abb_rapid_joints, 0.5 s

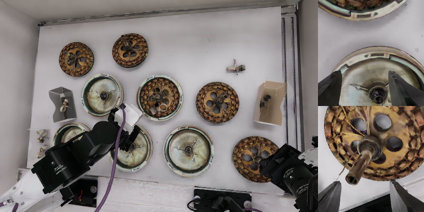R joints -42 69 57 -62 -9 -7, 166 -423 134, 29 -7 -95, -54 -83 -10, 48. L joints -50 96 80 -42 -8 -10, 267 7 146, 44 -33 -84, -62 -79 -1, 46. Camera 292 -197 698, 9 19 -98, 2 -98 -19
T_ROB_R: MoveAbsJ [-42.4,68.5,56.7,-61.9,-9.0,-7.1], vmax, fine, tool0;
T_ROB_R: g_MoveTo 48.5;
T_ROB_L: MoveAbsJ [-50.1,95.7,79.7,-41.5,-7.5,-9.6], vmax, fine, tool0;
T_ROB_L: g_MoveTo 45.6;

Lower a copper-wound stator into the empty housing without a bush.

T_ROB_R: MoveAbsJ [-42.4,67.6,56.7,-61.7,-10.1,-7.3], vmax, fine, tool0;
T_ROB_R: g_MoveTo 49.6;
T_ROB_L: g_MoveTo 46.1;
